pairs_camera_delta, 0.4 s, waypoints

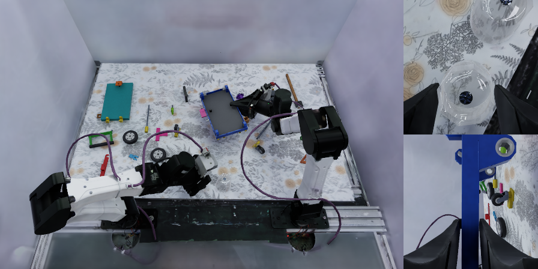R 132 -123 1009, -83 -38 40, 13 57 81, 18. L -2 162 905, 68 6 73, 42 78 -47, 50. Camera 937, -1 -50 -86

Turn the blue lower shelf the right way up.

R: position x=+0 y=+0 z=+0 rotation rx=+0.0 ry=+0.2 rz=-0.3 grip=-18 | L: position x=-4 y=+6 z=+6 rotation rx=+0.2 ry=-0.7 rz=-0.5 grip=-11
